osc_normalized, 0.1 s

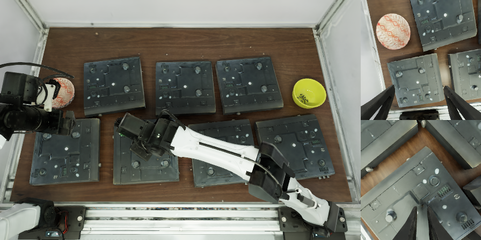R 229 127 64, 22 33 -92, 84 -54 1, 17. L 265 362 162, 32 -4 -95, -13 -99 0, 88. Camera -1 6 861, 36 0 -93, 0 -100 0

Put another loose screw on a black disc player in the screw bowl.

[0.002, -0.001, -0.012, 0.000, 0.000, 0.000, 0.59, 0.000, 0.000, 0.000, 0.000, 0.000, 0.000, -1.00]
